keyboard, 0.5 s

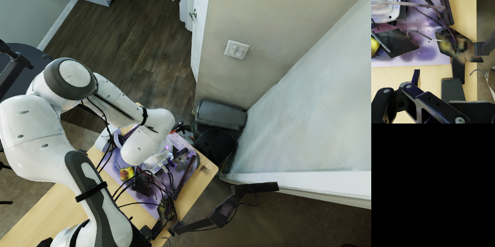R -174 737 -192, 18 96 20, 75 0 -67, 88. Camera 1028, 0 96 28, 100 0 0

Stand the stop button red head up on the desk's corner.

> a49 f42 w31 i1 e10 l1
